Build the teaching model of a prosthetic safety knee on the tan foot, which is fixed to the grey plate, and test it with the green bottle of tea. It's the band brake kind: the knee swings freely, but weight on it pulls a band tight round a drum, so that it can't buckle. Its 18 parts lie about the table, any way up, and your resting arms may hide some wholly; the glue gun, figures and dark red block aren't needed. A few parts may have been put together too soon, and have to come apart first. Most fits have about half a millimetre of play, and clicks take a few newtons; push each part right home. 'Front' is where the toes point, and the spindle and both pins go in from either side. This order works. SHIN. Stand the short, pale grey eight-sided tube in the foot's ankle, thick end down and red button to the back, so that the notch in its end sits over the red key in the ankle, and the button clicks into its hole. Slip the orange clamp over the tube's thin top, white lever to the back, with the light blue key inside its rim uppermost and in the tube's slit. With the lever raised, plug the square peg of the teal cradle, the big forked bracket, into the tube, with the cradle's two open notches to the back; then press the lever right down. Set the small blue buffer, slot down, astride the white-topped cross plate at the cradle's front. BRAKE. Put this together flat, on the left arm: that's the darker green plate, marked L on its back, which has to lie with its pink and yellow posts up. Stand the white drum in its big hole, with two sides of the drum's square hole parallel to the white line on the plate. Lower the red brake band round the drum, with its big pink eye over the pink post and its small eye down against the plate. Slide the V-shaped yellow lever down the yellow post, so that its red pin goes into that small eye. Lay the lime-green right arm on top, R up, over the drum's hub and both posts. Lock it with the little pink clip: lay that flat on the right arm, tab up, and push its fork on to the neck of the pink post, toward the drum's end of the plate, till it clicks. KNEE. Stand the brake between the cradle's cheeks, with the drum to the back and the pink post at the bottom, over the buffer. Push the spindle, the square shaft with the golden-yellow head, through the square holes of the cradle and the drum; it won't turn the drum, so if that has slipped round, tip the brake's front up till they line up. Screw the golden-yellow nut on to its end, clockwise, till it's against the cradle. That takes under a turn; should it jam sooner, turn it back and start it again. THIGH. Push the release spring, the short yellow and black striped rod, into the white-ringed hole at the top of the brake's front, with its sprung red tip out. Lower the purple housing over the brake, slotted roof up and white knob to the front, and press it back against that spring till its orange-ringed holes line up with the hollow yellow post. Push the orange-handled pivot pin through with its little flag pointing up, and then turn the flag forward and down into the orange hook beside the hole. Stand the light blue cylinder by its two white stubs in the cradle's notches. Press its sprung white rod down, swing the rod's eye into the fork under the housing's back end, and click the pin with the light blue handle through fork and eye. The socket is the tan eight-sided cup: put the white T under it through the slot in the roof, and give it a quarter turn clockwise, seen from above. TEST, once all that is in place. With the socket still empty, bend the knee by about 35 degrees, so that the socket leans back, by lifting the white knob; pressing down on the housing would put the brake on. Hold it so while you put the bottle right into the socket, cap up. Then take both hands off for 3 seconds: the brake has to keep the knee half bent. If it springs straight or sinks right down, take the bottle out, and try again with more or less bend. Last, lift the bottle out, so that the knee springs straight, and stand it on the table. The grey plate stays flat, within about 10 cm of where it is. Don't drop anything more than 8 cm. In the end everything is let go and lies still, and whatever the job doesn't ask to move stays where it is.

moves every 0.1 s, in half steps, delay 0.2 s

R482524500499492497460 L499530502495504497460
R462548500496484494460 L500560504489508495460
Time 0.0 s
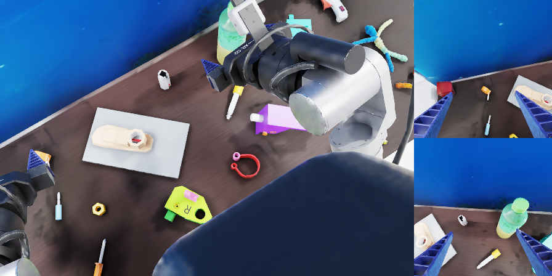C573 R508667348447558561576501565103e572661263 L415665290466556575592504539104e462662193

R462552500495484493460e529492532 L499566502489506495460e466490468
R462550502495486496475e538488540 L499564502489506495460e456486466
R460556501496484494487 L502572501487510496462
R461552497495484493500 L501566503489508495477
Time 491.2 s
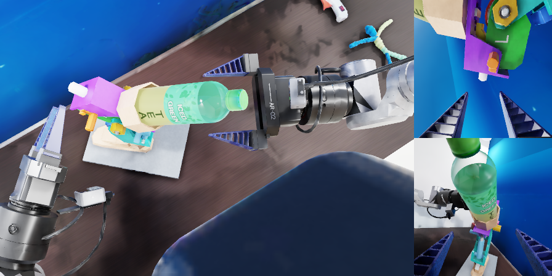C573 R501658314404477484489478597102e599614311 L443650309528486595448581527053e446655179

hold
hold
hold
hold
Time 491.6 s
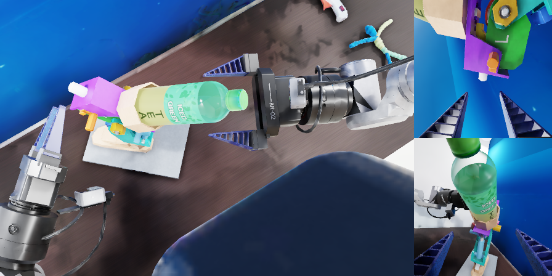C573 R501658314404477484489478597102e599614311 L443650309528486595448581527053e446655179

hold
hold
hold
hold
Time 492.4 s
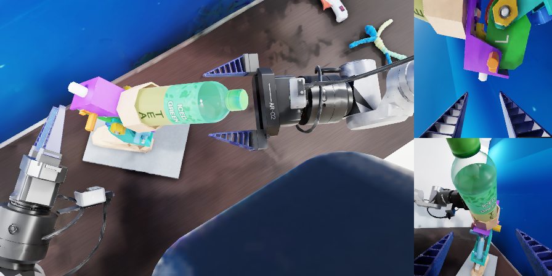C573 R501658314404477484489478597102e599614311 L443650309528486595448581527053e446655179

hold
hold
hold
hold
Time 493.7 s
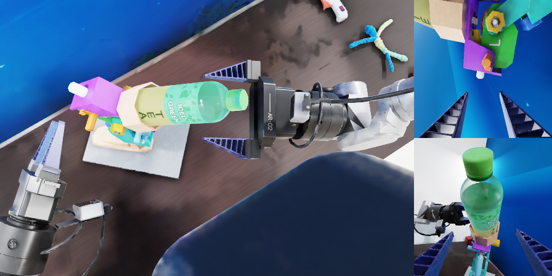C573 R500652310408462491499478598102e599619309 L443653304528486595448581527053e448655176

R470482499 L496506494
R474486499
R485492499
R487492500
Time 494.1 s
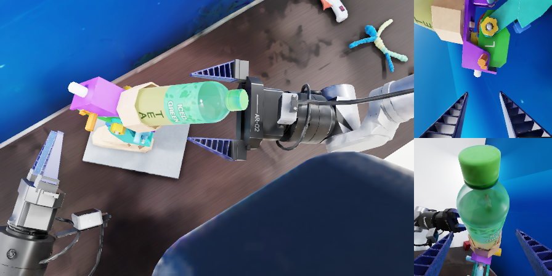C573 R494649309409460492501479598102e598620309 L441656301528486595448581527053e450655174

R487494500
R485492499
R485492499
R487492500
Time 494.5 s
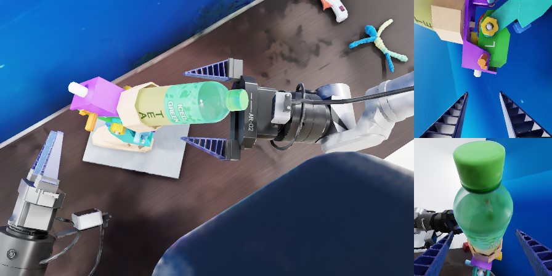C573 R491647309409460492501479598102e597620310 L441656301528486595448581527053e450655174

R487492500
R488494501
R493496501499500502460
R497498501500500500460
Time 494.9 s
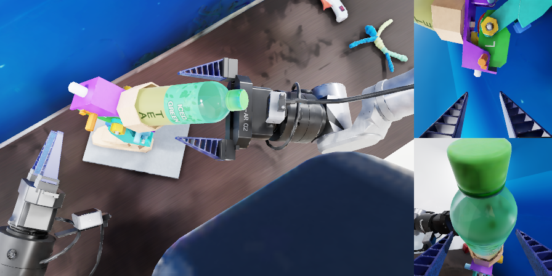C573 R490647309409460492501479598102e596620310 L441656301528486595448581527053e450655174

R497498501500500500460
R498498504502500501460
R498500504502500501460
R499500502500502500460
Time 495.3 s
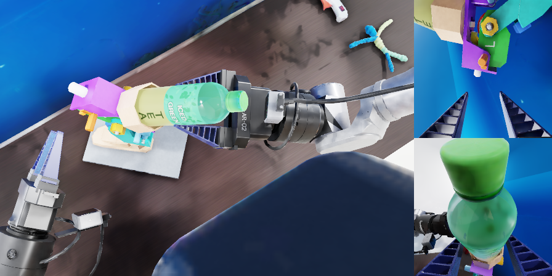C573 R489646309409459492501479598062e596620310 L441656301528486595448581527053e450655174

R497500501500502500460
R500500500
hold
hold
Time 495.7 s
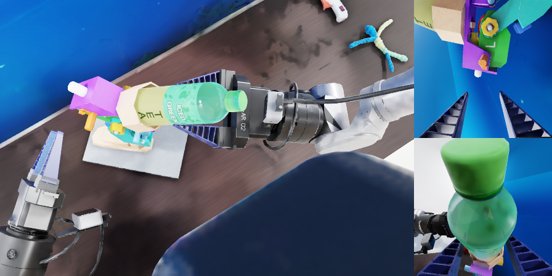C573 R489646309409459493502479598062e596620310 L441656301528486595448581527053e450655174

hold
R497494501499500493490
R493488501498500486490
R491484500497500483490
R492480498497500483490
R492480498497500483490
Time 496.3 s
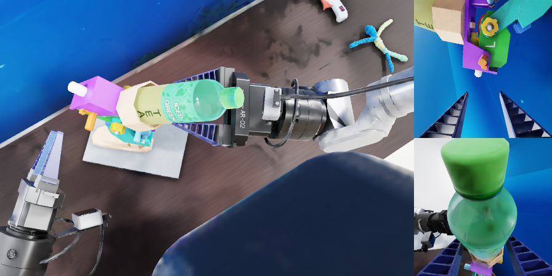C573 R488645309407464493501479598062e598617311 L441656301528486595448581527053e450655174

R492478498498500486490
R492478498498498486490
R492478498498498486490
R492476498496500485490
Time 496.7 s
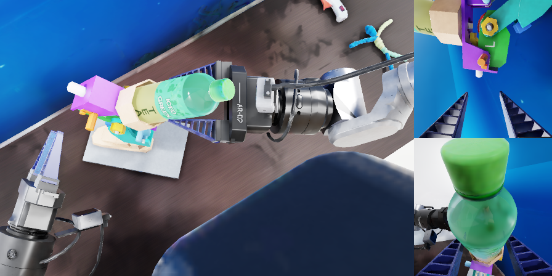C573 R486643310403476495499481598062e602608312 L441656301528486595448581527053e450655174

R493476497496500485490
R497474496499500488490
R502474496500500491490
R509472495
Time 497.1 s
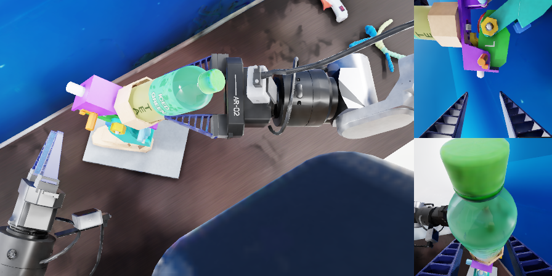C573 R485639310401489495497484599062e605598311 L441656301528486595448581527053e450655174

R513470495
R516472494
R516472494
R516470494
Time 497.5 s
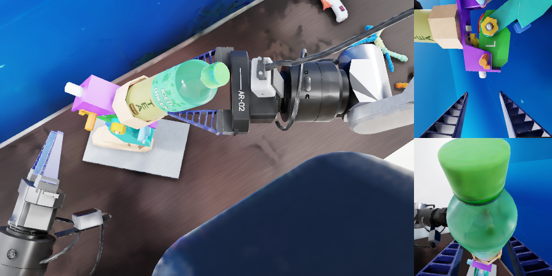C573 R487634309400492495497484599062e609592309 L441656301528486595448581527053e450655174

R517470493
R510480494
R502488496
R499492497
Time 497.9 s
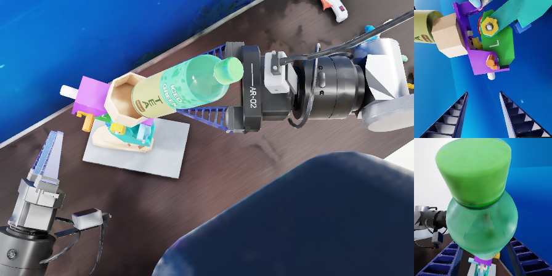C573 R490630309400493495497484599062e611588307 L441656301528486595448581527053e450655174

R499494497
R499494497
R499494497
R499494497
hold
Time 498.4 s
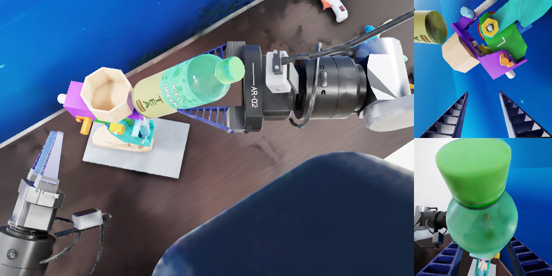C573 R490630309400493495497484599062e612587307 L441656301528486595448581527053e450655174

hold
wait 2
R507526514495508493490
R515552529491514487490
R518566533490516484490
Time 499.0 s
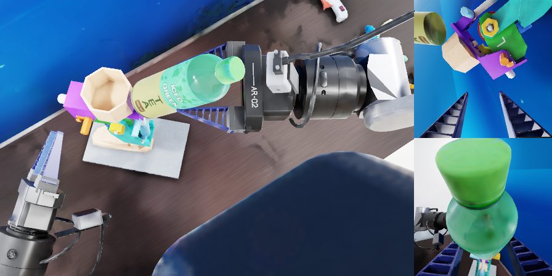C573 R490629309400492496497484599062e612587307 L441656301528486595448581527053e450655174

R517566535491518482490
R516568532489518481490
R516564527488516483490
R516566527488516483490
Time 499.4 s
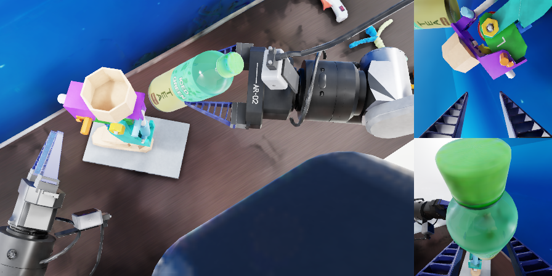C573 R493639315400501507507489599062e612588306 L441656301528486595448581527053e450655174

R517568530489518481490
R516564527490516484490
R516564527490516484490
R518568531489516481490
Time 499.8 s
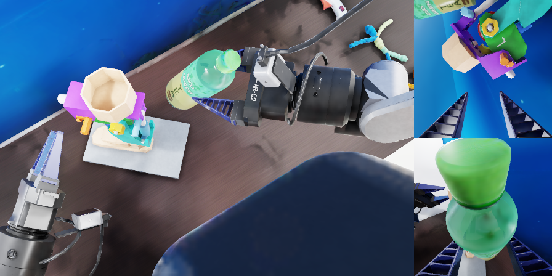C573 R497653323403515520520496598062e612591307 L441656301528486595448581527053e450655174

R517564526490516484490
R516564527490516484490
R515566529488516483490
R515562529490516484490
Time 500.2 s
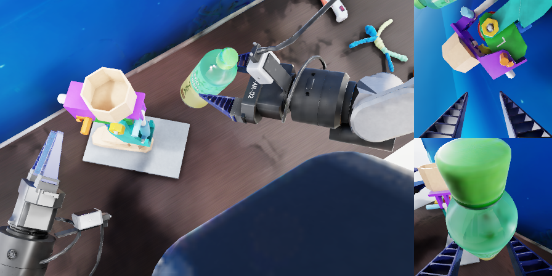C573 R500665329409528530532500595062e610594308 L441656301528486595448581527053e450655174

R516562527490516484490
R517564530490516484490e485524508
R515560529492514485490e485524508
R511556523491512487490
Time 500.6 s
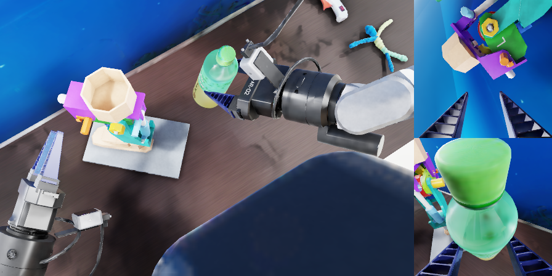C573 R503678336417540539544503590062e607597310 L441656301528486595448581527053e450655174

R509552518493510488490
R509546518495510491490
R507536512497508492490
R505532507498504495490
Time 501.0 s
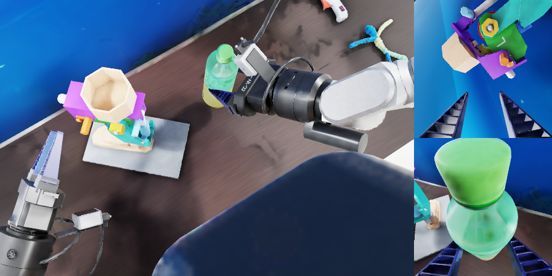C573 R506688341424549543551503586062e604601312 L441656301528486595448581527053e450655174

R502526501
R503524499
R501520498496500498490
R499516497
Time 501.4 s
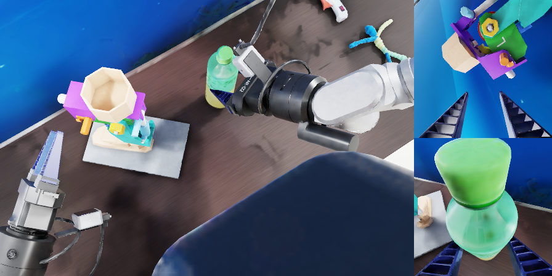C573 R507693343428552546555502584062e601604313 L441656301528486595448581527053e450655174

R499516497
R499518497
R500518496
R500512496
